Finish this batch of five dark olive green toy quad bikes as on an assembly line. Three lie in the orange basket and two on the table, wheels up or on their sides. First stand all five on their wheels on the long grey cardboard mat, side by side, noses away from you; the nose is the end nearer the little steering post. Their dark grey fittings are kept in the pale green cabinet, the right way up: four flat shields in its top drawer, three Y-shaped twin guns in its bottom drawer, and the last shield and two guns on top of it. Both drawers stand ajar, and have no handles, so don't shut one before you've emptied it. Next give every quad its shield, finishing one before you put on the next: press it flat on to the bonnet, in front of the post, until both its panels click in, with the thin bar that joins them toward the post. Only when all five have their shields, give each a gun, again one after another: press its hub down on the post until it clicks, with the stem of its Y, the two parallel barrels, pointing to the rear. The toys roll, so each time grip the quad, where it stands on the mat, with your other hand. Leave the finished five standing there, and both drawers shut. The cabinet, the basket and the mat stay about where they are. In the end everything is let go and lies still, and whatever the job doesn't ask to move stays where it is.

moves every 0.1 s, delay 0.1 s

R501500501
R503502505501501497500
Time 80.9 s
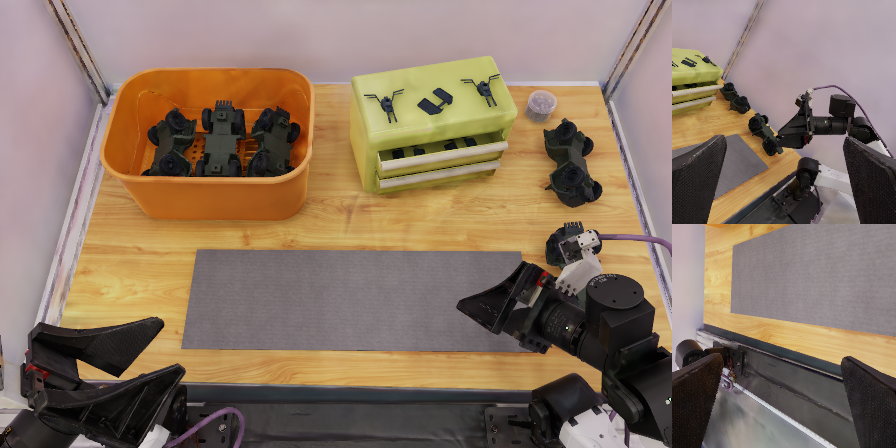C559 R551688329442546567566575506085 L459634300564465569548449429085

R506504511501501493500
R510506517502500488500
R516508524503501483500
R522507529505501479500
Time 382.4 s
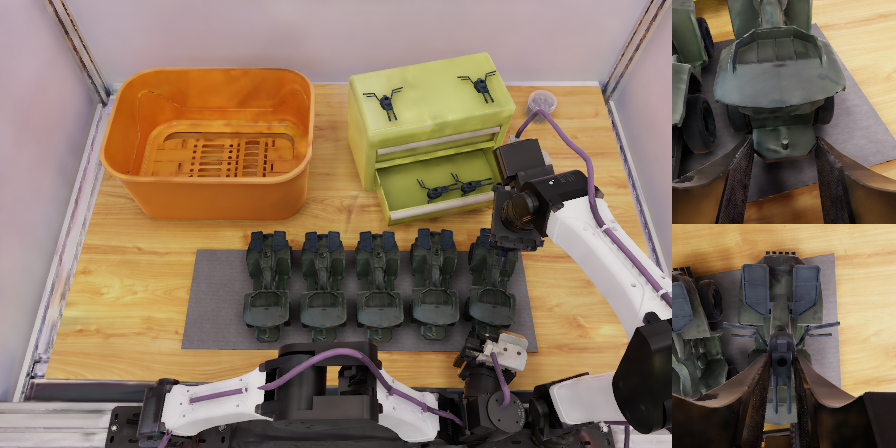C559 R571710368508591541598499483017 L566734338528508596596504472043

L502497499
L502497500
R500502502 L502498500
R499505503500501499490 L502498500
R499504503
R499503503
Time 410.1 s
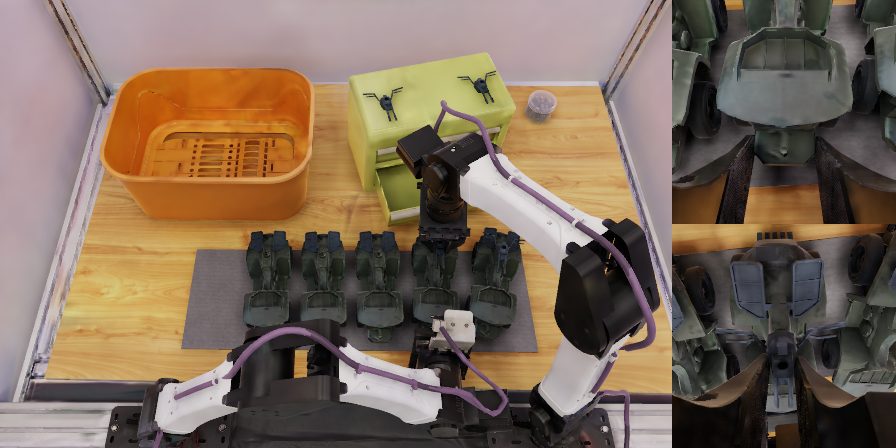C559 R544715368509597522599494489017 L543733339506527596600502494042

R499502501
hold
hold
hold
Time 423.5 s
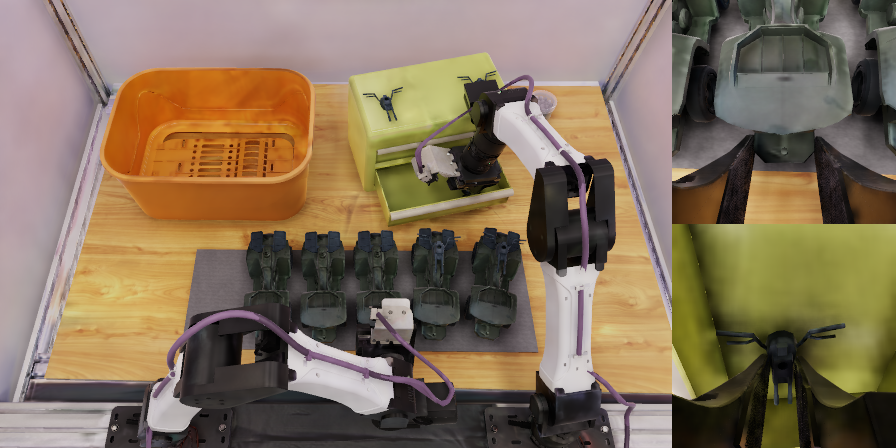C559 R567733411480598504478492597017 L519733338498540592600503501042

R499474482494500499490 L503499499
R499474483494500499490 L503499499
R497462489498502500490 L503499499
R496456490500503500490 L503499499
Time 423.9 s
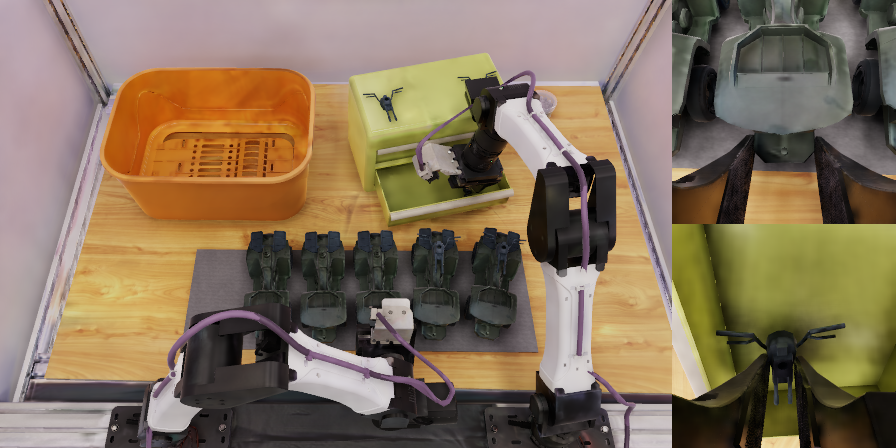C559 R567728410480598502478493597017 L519733338498540592600503501042

R494451496504507501490 L502499499
R492448501509511501490 L502499499
R488452491510516501490 L502499499
R484457481509520501490 L502499499
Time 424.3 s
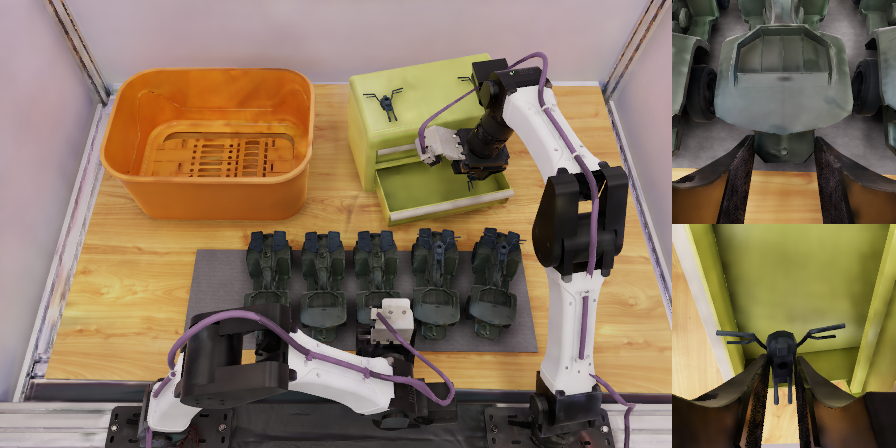C559 R567717410479597509486488598017 L519733338498540592600503501042

R479467468506523501490
R476476465503525501490
R482488476502521501490
R480493480500522501490
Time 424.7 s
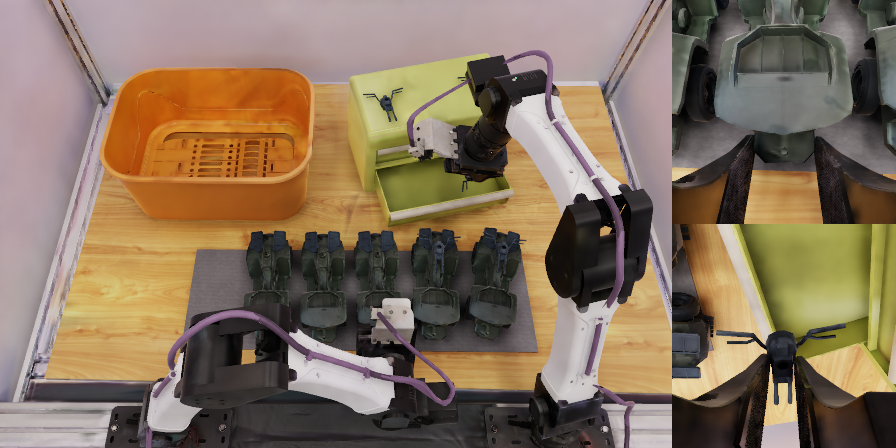C559 R561705398481596518507483598017 L519733337498540591600503501042

R479495482499524501490
R475495480498526501490
R471494478497527501490
R471494479496529502490
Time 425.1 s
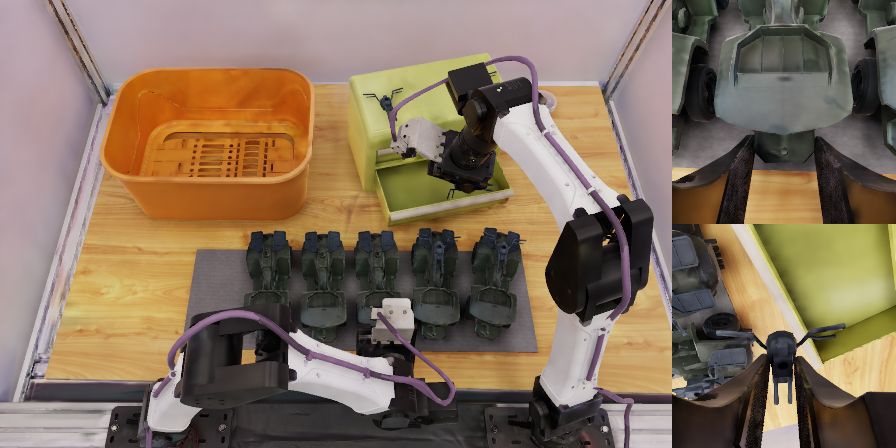C559 R554703392483597519528486595017 L519733337498540591600503501042

R473496480494530502490
R473496483494530502490
R472495487494530502490
R471499490493529501490
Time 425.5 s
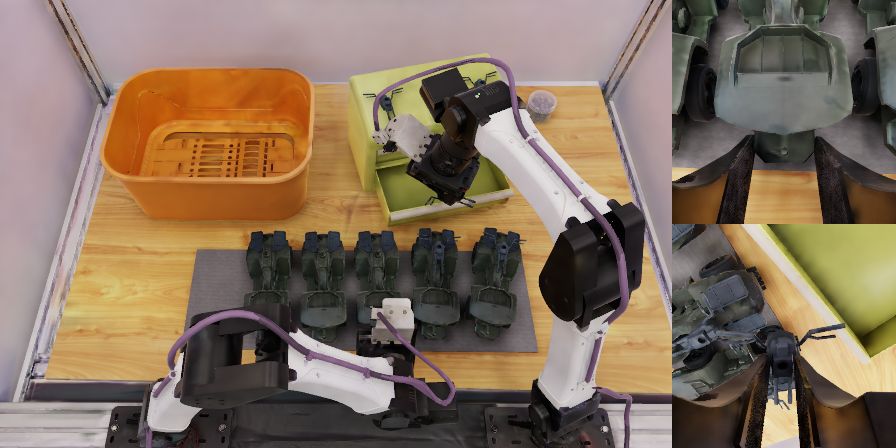C559 R546700385484597519552492585017 L519733337498540591600503501042

R471506490492529501490
R471511490491529500490
R472512489491530500490
R471510491493530500490
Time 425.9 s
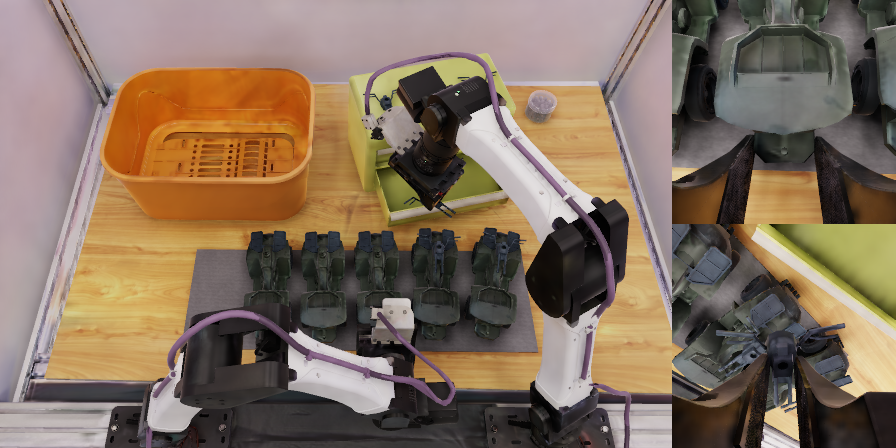C559 R538700382486598516573499569017 L519733337498540591600503501042

R471510492494530500490
R472511491495531499490
R472511491495531499490
R474512491497531498490
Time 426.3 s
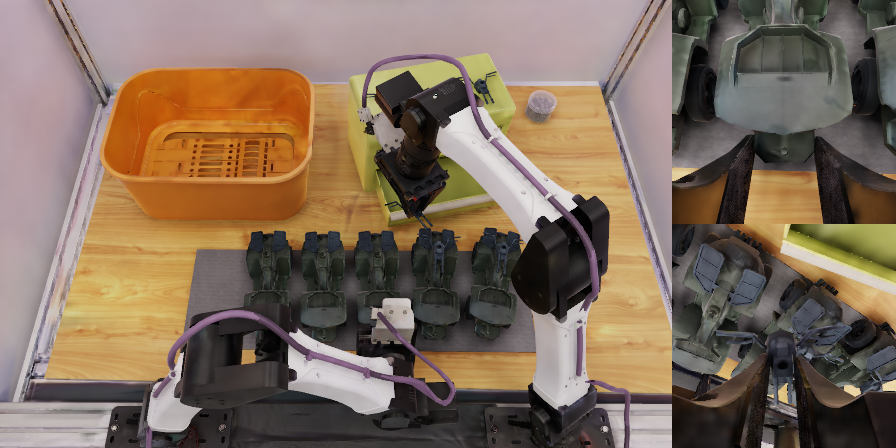C559 R530701378488598514589504546017 L519733337498540591600503501042

R475512491498531497490
R477512489500530495490
R477513488502529494490
R478514489503524494490
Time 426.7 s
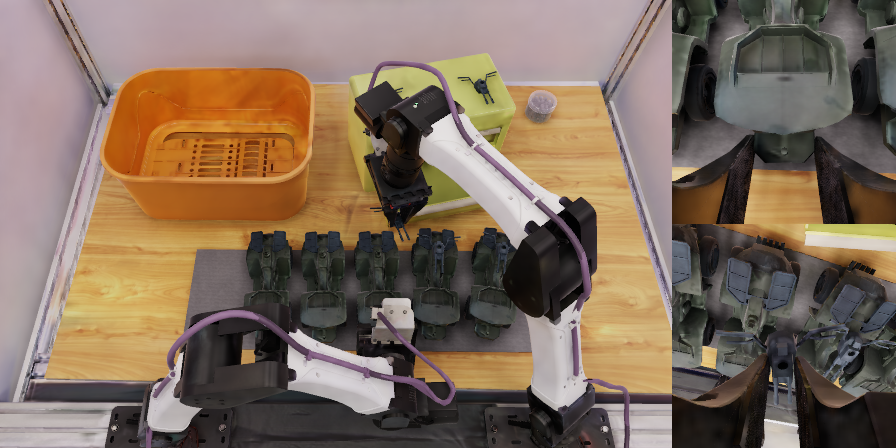C559 R523702374492598515598504521017 L519733337498541591600503501042

R481515491503519494490
R485516494503515494490
R491515498503510495490
R496517499502506494490
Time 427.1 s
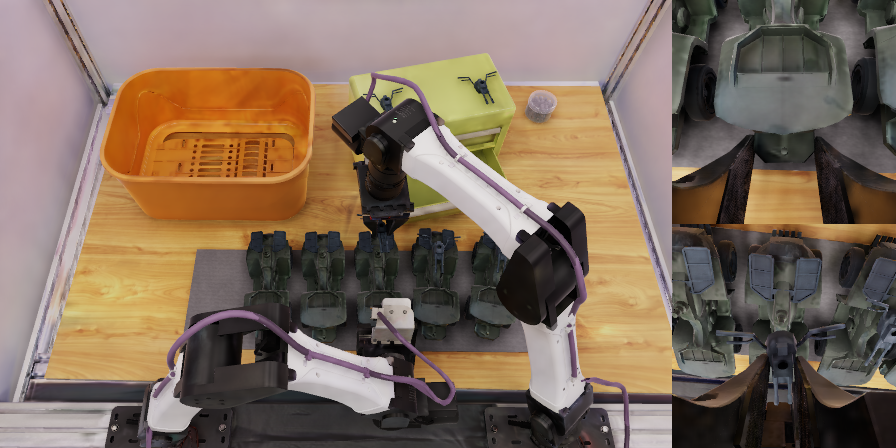C559 R518703370497598518600502506017 L519733337498541591600503501042

R498518500501504494490
R498517500501502495490
R497516499501501495490
R497517498501500495490
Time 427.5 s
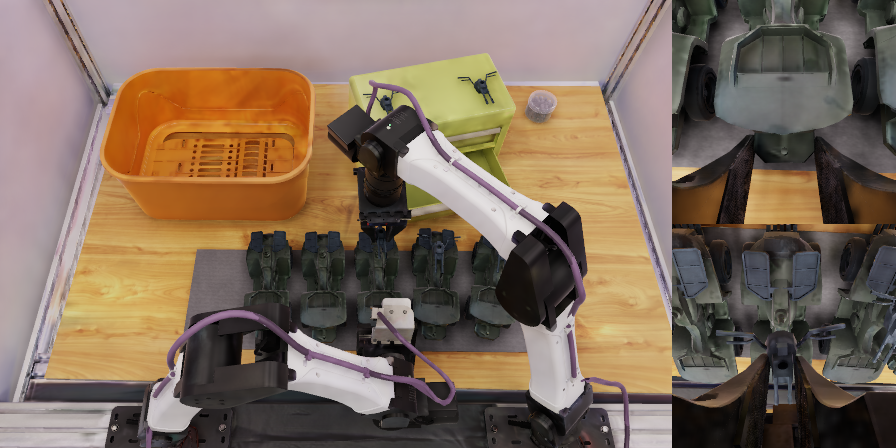C559 R518706369500599516600500502017 L519733337498541591600503501042

R497514498502500495490
R496512500502499496490
R497508502503499496490
R497506504503499497490
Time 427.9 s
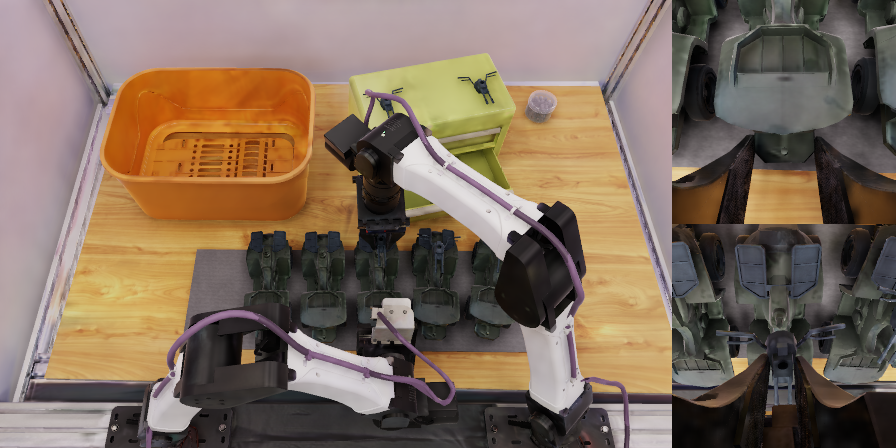C559 R518708367501599515600498502017 L519733337498541591600503501042

R497506504503499497490
R497506504503499497490
R497506504503499497490
R497506503502500497490
R498506502
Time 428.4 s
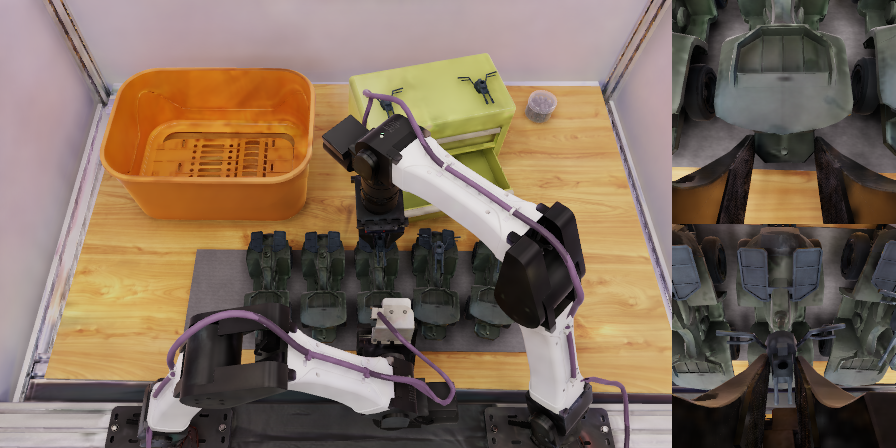C559 R518708368502598517600497502017 L519733337498541591600503501042

R500506502
R500505502
R500503502
hold
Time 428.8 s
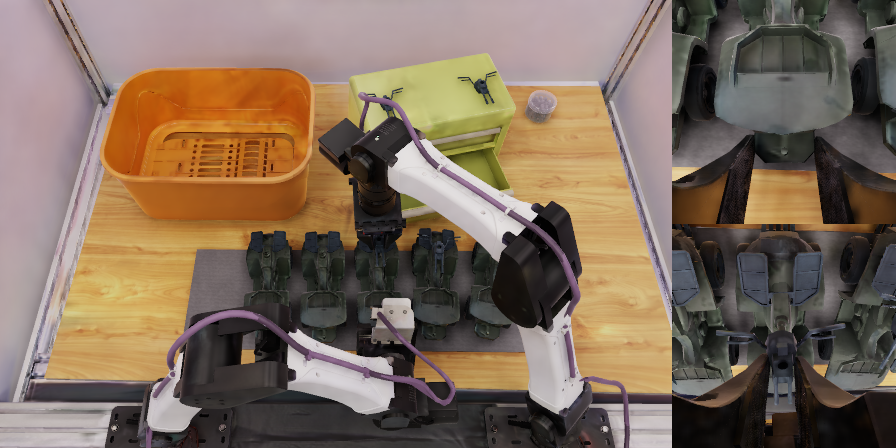C559 R518710368504598517600495502017 L519733337498541591600503501042

hold
R499498500
R499497500
R499497500
R500498501
R500498500
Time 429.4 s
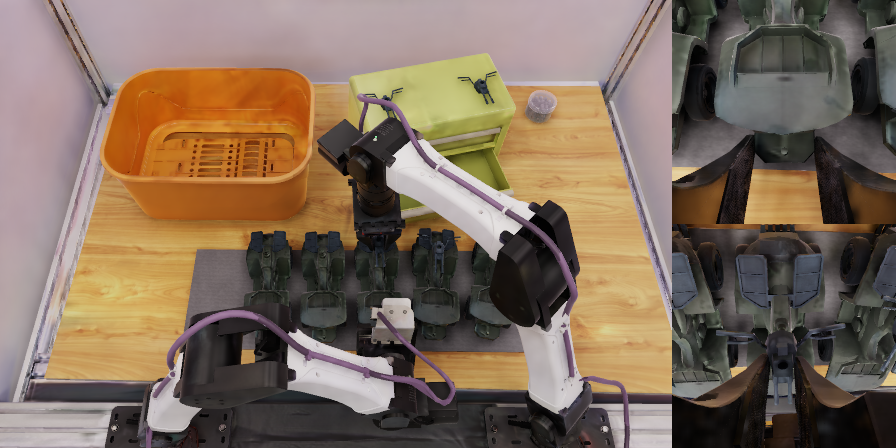C559 R518710368505598517600495502017 L519733337498541591600503501042

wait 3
R500502499
R501506498500501499490
R501506498
R501509498
R502512497500501498490
R502513497
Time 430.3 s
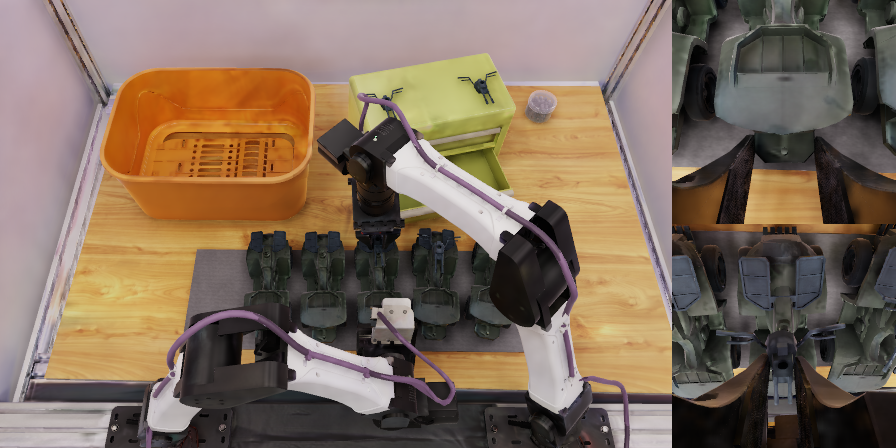C559 R517711368504598518600495501017 L519733337498541591600503501042

R502510497
R501507498
R501506497
R502506497
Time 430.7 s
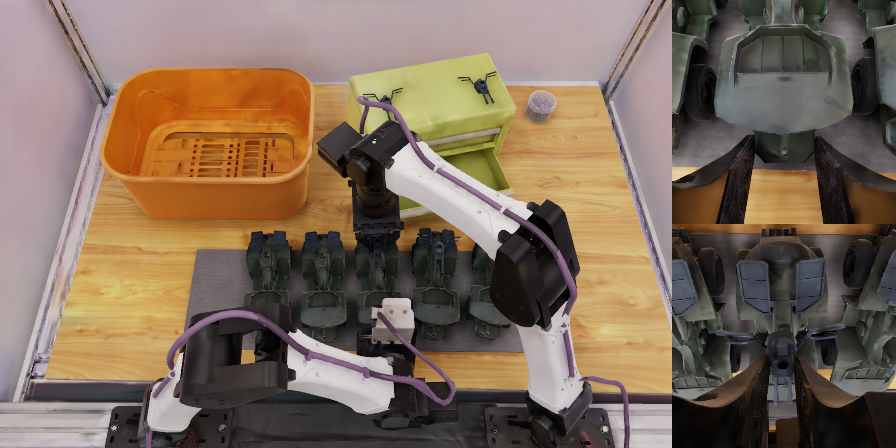C559 R517712368505598518600495500017 L519733337498541591600503501042

R502506496
R502505497
R501502498
hold
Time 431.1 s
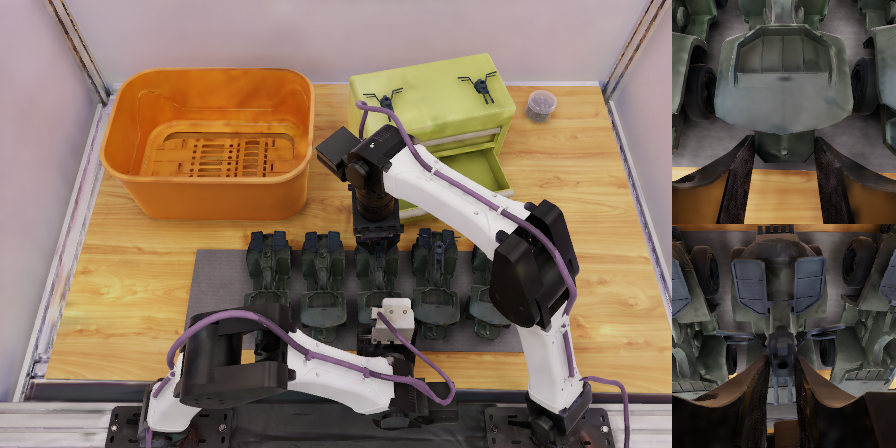C559 R518713367506598517600494500017 L519733337498541591600503501042

R501502500
R501505500
R500505500
hold
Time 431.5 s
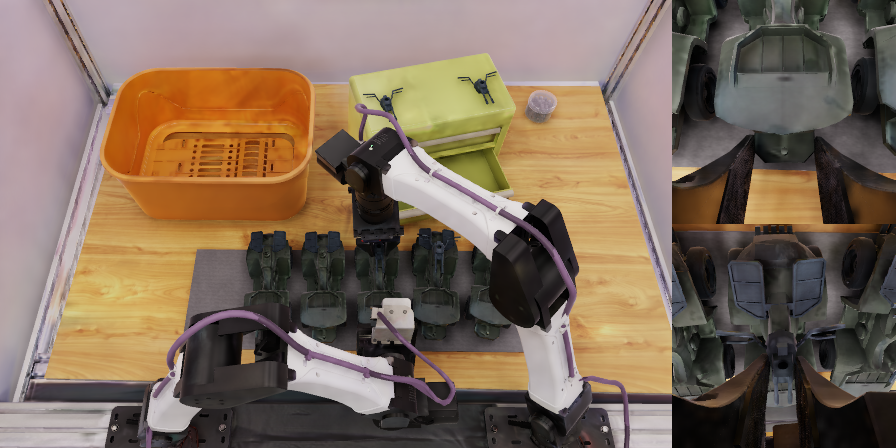C559 R518715367507598517600493500017 L519733337498541591600503501042

R499498501
R499498500
R500498500
R500498500
R499498500
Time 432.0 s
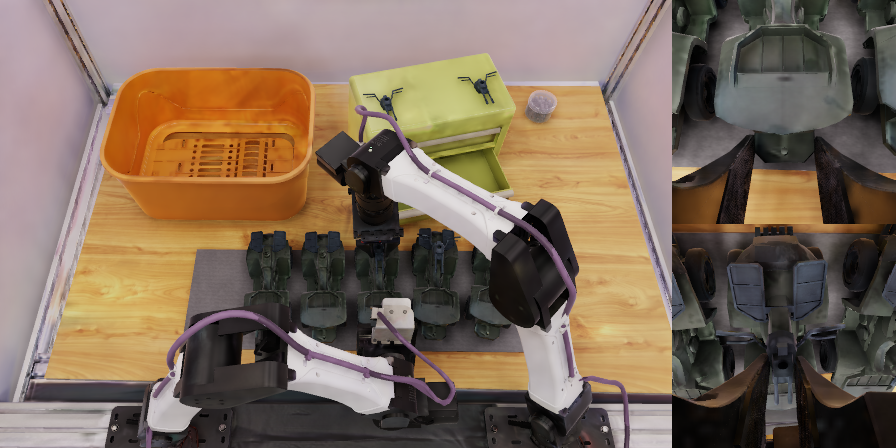C559 R518716367507598517600493500017 L519733337498541591600503501042

R499497500
R499497500
R499497500
R499497500
R499497500
R499497500
R499497500
R500498500
hold
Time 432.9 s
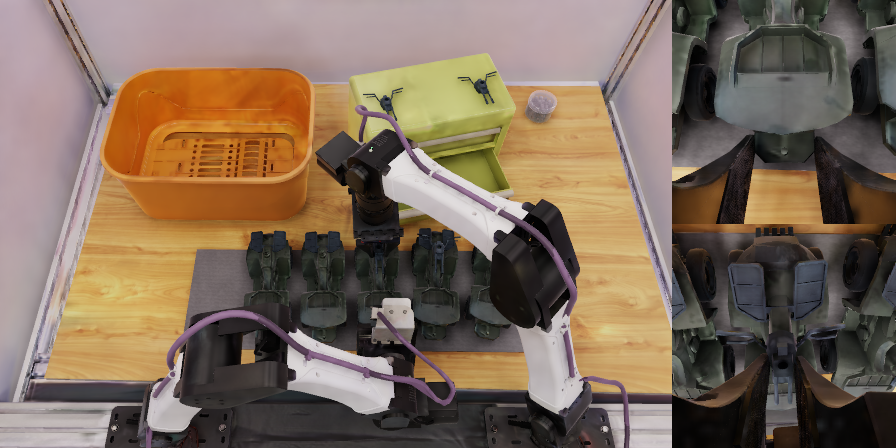C559 R518715367507598518600493500017 L519733337498541591600503501042

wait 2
R500503500
R500505500
R500507500
R500510500
R500512500
